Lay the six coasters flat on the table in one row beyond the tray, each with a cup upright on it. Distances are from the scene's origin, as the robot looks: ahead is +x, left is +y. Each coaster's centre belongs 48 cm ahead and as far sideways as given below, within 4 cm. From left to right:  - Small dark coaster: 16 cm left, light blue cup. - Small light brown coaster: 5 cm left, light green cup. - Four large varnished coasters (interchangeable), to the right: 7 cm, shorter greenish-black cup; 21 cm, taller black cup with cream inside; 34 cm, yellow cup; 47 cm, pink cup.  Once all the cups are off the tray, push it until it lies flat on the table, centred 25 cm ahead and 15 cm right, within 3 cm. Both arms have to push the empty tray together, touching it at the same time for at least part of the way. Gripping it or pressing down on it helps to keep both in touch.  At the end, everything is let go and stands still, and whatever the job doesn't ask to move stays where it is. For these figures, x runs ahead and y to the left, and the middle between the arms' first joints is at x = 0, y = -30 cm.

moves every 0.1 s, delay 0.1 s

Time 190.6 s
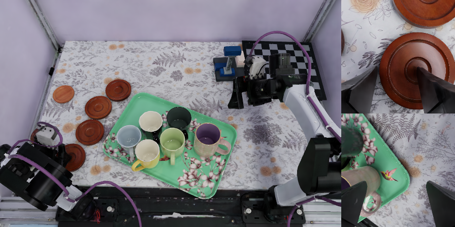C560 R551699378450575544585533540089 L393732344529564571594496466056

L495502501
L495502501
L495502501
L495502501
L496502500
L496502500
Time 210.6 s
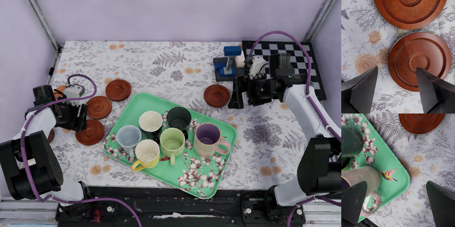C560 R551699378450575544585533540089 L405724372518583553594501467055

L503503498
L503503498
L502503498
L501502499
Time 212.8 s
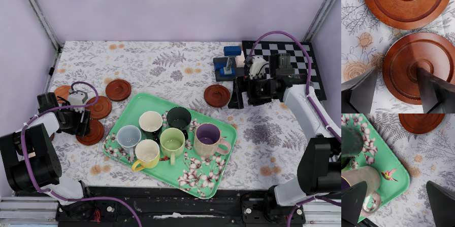C560 R551699378450575544585533540089 L406733371521582553594499465055

L498502499
L498502499
L498502499
L498502499
L498502499
L498502499
L498502499
L498502499
L498502499498499501468
L499501499499499501468
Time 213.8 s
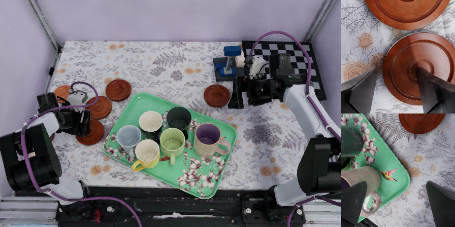C560 R551699378450575544585533540089 L406733371522581554594498465051

L498501499499499501477
L498502498498499501486
L498501498498499501486
L498501498498499501486
L495493500502498502490
L491484502505498502490
L488478503507497503490
L485472504509496504490
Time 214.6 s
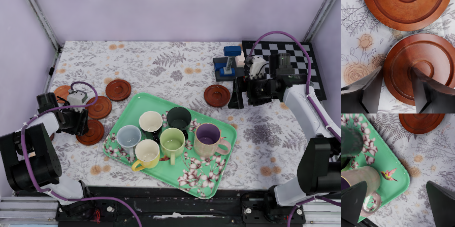C560 R551699378450575544585533540089 L405733372521581554594499466039

L489472505509497504490
L495473506509499503490
L499479506507500501490
L501483505506501500490
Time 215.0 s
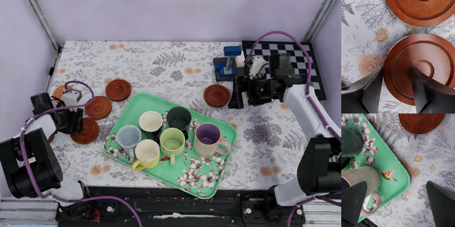C560 R551699378450575544585533540089 L401729371515580558595504470039

L502484505506501500490
L502484505506501500490
L502483506506501500490
L502483507506501500490
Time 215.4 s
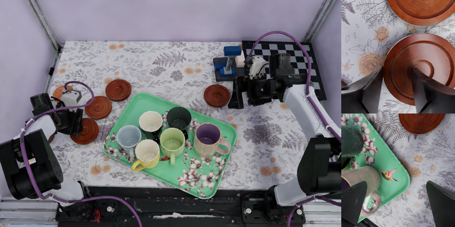C560 R551699378450575544585533540089 L401729371515580559595505470039

L502488506504501499490
L503494504
L503497503
L502497503
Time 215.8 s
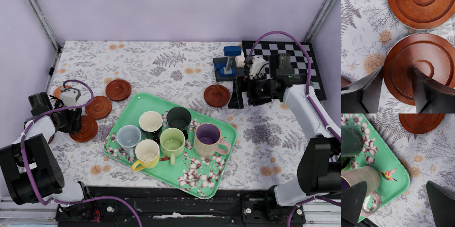C560 R551699378450575544585533540089 L401726372514578562595507470039

L501497503
L501498503
L500498502
L499498502
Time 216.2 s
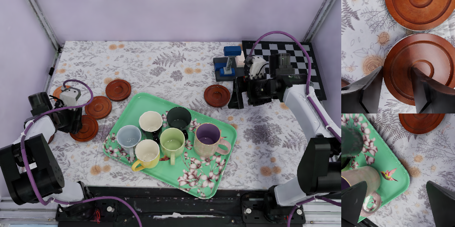C560 R551699378450575544585533540089 L402725372516577562595506469039

hold
hold
hold
hold
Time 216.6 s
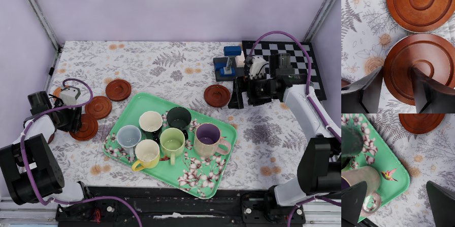C560 R551699378450575544585533540089 L402725373516577562595506469039

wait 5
L504493503499497500490
L509485506497493499490
L520481514498494500490
L528481521499495501490
L532485523499496502490
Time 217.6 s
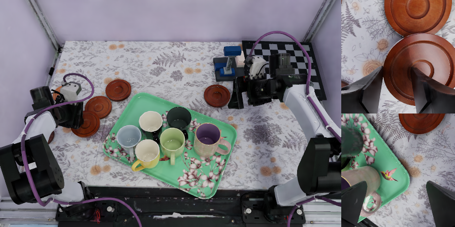C560 R551699378450575544585533540089 L405721376516577562596504471039

L532490523498495501490
L531495524498495502490
L532499524497495502490
L523501518498495502490
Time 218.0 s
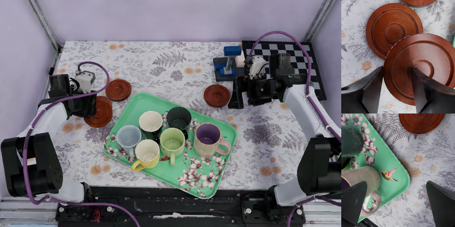C560 R551699378450575544585533540089 L418717384517577561595503470039

L523500519499495502490
L524499521499495502490
L531499525499496502490
L526499521500497502490
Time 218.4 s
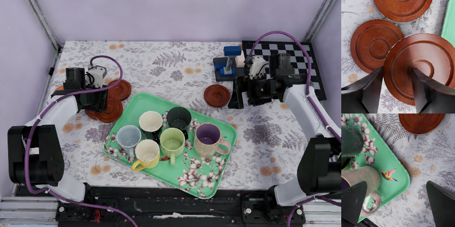C560 R551699378450575544585533540089 L429718391518579559595501470039

L526500518499497502490
L526500518499496503490
L532499523499496503490
L527499518500497503490
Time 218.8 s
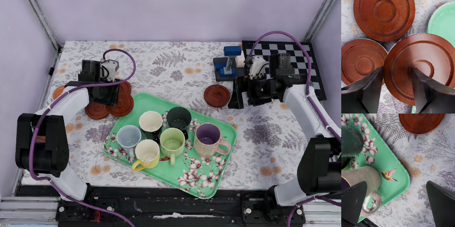C560 R551699378450575544585533540089 L437718396518580558595501469039

L528500515499497503490
L527501514499496503490
L533500519499497503490
L527501515499497503490
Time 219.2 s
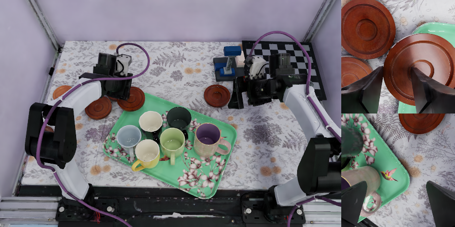C560 R551699378450575544585533540089 L448717401519580556595500469039

L528501513499498503490
L528501513499497503490
L534500517499497503490
L528501513500497503490
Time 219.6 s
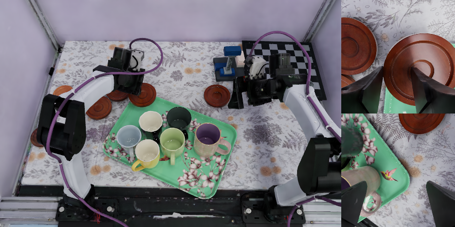C560 R551699378450575544585533540089 L459717406520581555594499467039

L530501510499498503490
L529501509499497504490
L535499515500497504490
L529500512500497504490
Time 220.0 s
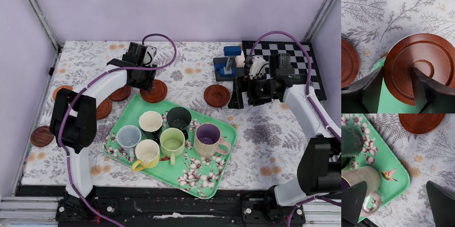C560 R551699378450575544585533540089 L470717410521582553594498466039

L531503508500498503490
L530504508499498503490
L535504513500498503490
L529503511500498503490
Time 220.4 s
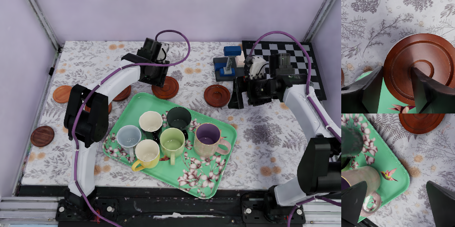C560 R551699378450575544585533540089 L481717414522582553594497465039

L531507508501498504490
L531510506501497504490
L533511511502497503490
L527511508502497503490
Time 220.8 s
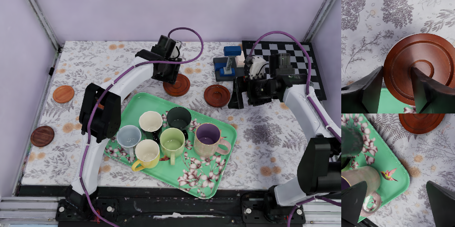C560 R551699378450575544585533540089 L493719418523582552593497464039

L518516503501497503490
L510517500502497503490
L508517501503497503490
L508516502504497503490
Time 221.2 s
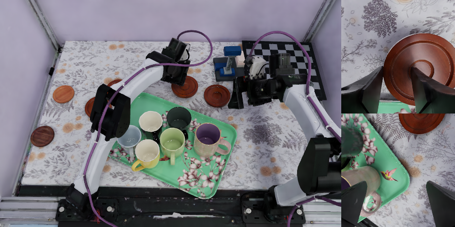C560 R551699378450575544585533540089 L499723419523583551593496464039

L507515502504498503490
L504517500503498503490
L500517499502498503490
L498518498502497504490
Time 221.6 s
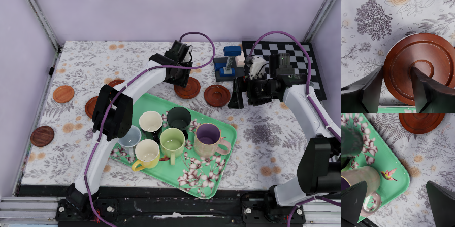C560 R551699378450575544585533540089 L502726419524582552593496464039

L498517498502498504490
L499516498502498504490
L499516497503498503490
L500513498503498503490
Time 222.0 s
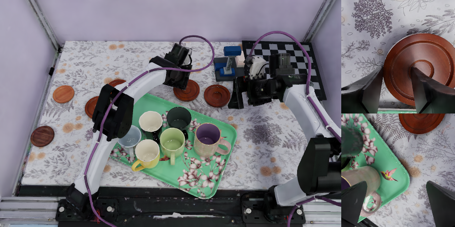C560 R551699378450575544585533540089 L501729418523583551593496464039

L499511498503498503490
L501502502504498503490
L501501503504498502490
L500501502504498503490
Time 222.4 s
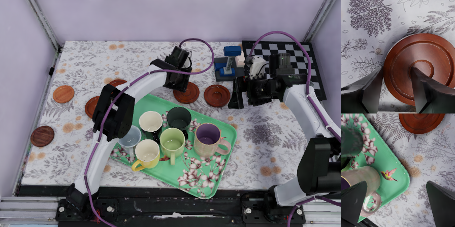C560 R551699378450575544585533540089 L501731417522583551593497464039

L500501502504498503490
L500502501503498502490
L499502500
hold
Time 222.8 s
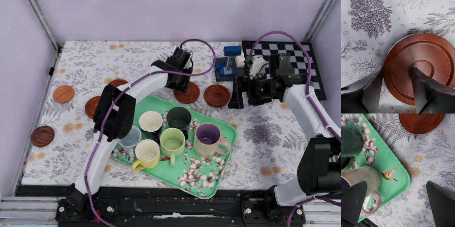C560 R551699378450575544585533540089 L501732417521582553594499465039

L498498501
L499497501
L499498500
L499498500
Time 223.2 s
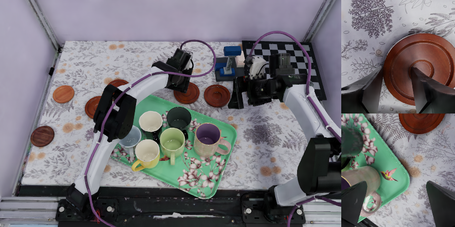C560 R551699378450575544585533540089 L501732417519582554594500466039

L499498500
L500497500
L501497500
L501497500500501500518
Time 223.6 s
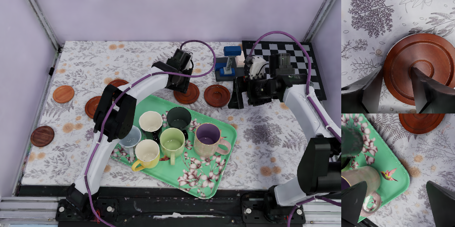C560 R551699378450575544585533540089 L501733417519582554594500466039

L501497500500501500518
L501497500500501500516
L501497500
L500497500
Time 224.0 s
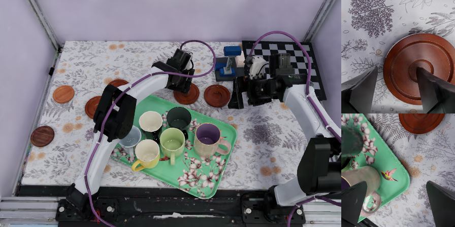C560 R551699378450575544585533540089 L501733417519582554594500466055

L500497500
L501497500
L499488496
L496479492499501501500
L489460496501502499500
L484442501504503497500
L472446500504503497500
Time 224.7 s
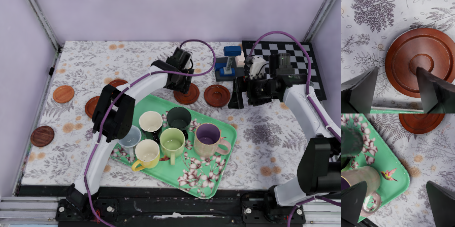C560 R551699378450575544585533540089 L500729416519583553594500465055

L460460498502502498500
L450481493499502501500
L460501491496502503500
L464509490495503503500
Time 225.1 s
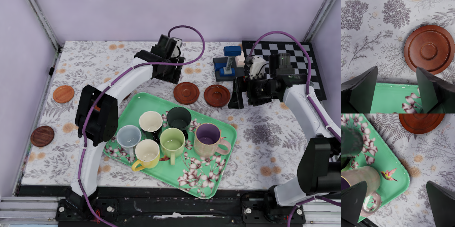C560 R551699378450575544585533540089 L489713416522580557594499465055

L465510489496503502500
L457508485495503502500
L464501491498502501500
L463496496
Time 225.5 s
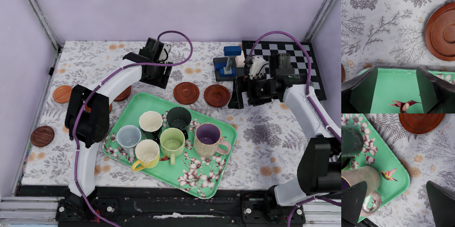C560 R551699378450575544585533540089 L478716412519584551593500464055

L464499494500503500500
L459505490498503500500
L467505494498503500500
L466505495
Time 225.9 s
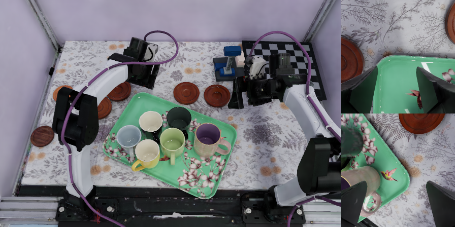C560 R551699378450575544585533540089 L466715410519584551594501465055

L466505492499503500500
L461507488498503500500
L466504492
L465504493
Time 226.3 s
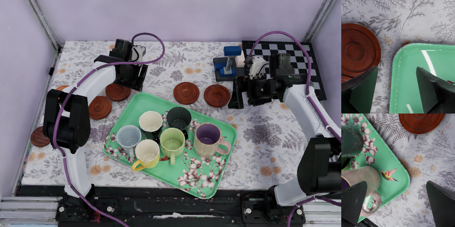C560 R551699378450575544585533540089 L455716408518585549594501465055

L466506491498503500500
L461508488497503500500
L467506491498502500500
L466508488497502500500
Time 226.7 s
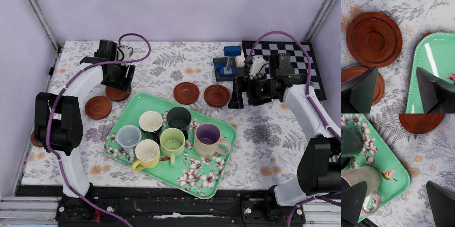C560 R551699378450575544585533540089 L443715407517585549594501466055

L466509486497503499500
L461510484496503499500
L467509486496502499500
L467509486496502499500
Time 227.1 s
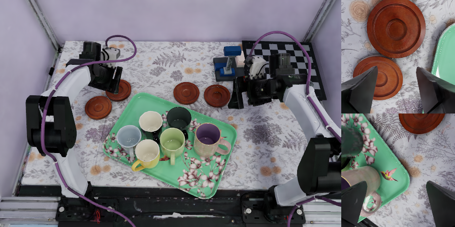C560 R551699378450575544585533540089 L431716406516586549594502467055

L469511485496503499500
L467512483496503499500
L473512485496503498500
L477512486497503498500
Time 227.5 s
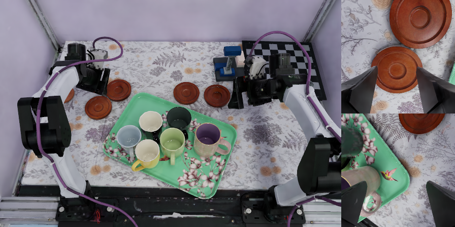C560 R551699378450575544585533540089 L418717404514586548595502468055

L485512487497504498500
L486513487497503498500
L486513489498502498500
L489512490498502498500
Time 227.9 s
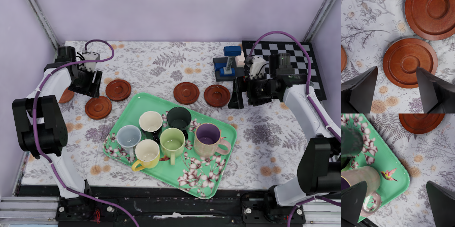C560 R551699378450575544585533540089 L413718402515587548594502467055

L494513491498502498500
L498513493498502497500
L500515494498502497500
L499517495499502497500
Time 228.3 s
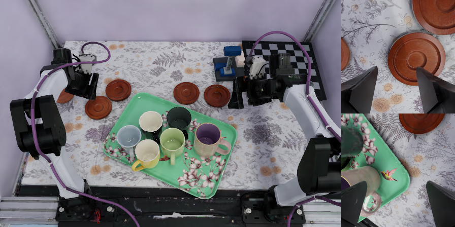C560 R551699378450575544585533540089 L411720401515587547594502467055

L499519495498501497500
L499519494498501497500
L500516495498501498500
L501515495498501498500
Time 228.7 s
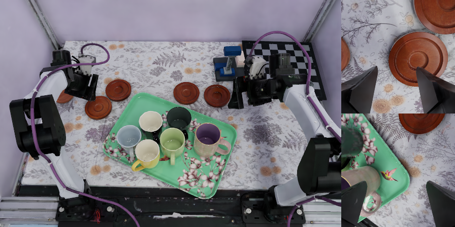C560 R551699378450575544585533540089 L410721401515587547594502467055

L502514495498501497500
L502514495498501497500
L502514495498501497500
L501512495497501498500
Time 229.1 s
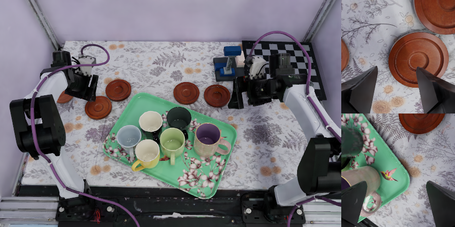C560 R551699378450575544585533540089 L410722400515587547594501467055

L501509498
L500506500
L501506500
L500504500
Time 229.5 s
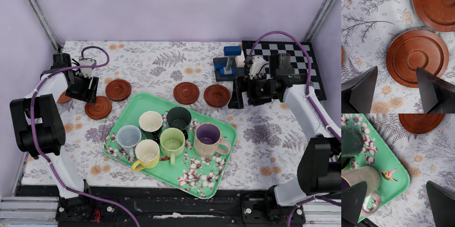C560 R551699378450575544585533540089 L410724400517587546594500466055

hold
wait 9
L499506502
L499511502501500500500
L498515503
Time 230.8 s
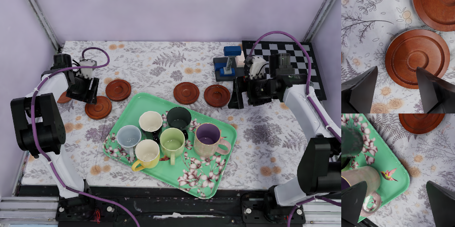C560 R551699378450575544585533540089 L410725399517588545594499466055

L499515503
L500516499
L501516496
L502516494
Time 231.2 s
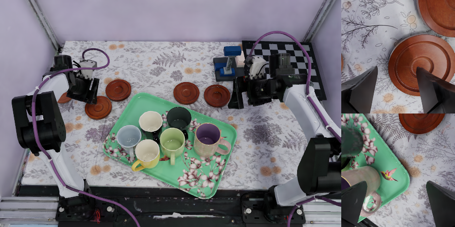C560 R551699378450575544585533540089 L410728401517587546594500466055

L502516495
L502516495
L502515495
L502512495
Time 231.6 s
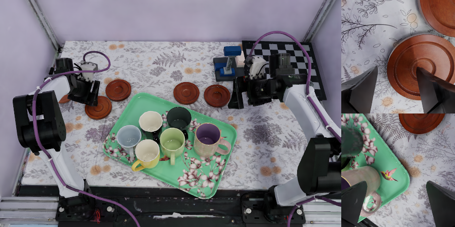C560 R551699378450575544585533540089 L410731401517587547594500466055

L502508496
L502507496
L502506495
L502506495
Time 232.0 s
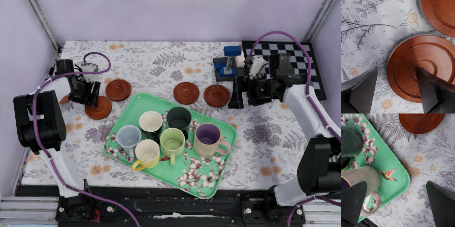C560 R551699378450575544585533540089 L410732401517587547594500466055

L501503497
L501502498
L501502497
L500502497
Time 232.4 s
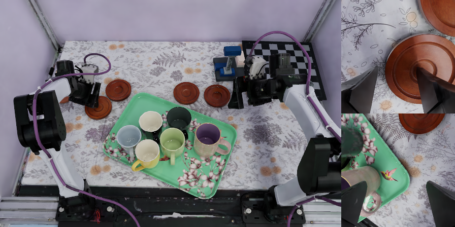C560 R551699378450575544585533540089 L410733400517587547594499466055

L500502497
L500502497
L500502497
L500502497
L500502497
L500502497
L500502497
L500502497498500500468
L500502497498500500468
L499502497498500501477
L497502497498499502486
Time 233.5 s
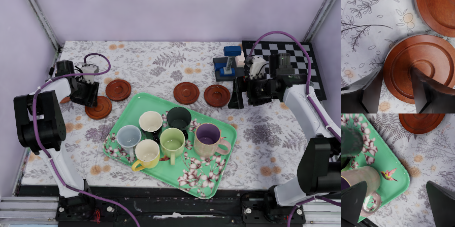C560 R551699378450575544585533540089 L411733400519586547594498465039

L497502497498499502486
L497502497498499502486
L495493500501499502490
L493485503504498502490
L492479504506498502490
L490473505507498503490
L490472506507498503490
L491472508508498503490
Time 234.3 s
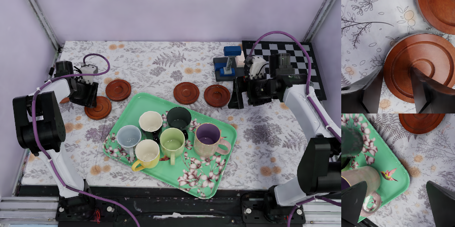C560 R551699378450575544585533540089 L410732400519586548594499466038

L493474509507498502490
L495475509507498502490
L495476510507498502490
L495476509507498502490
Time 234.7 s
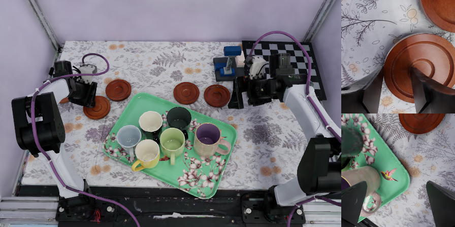C560 R551699378450575544585533540089 L409731399518586548594500466038

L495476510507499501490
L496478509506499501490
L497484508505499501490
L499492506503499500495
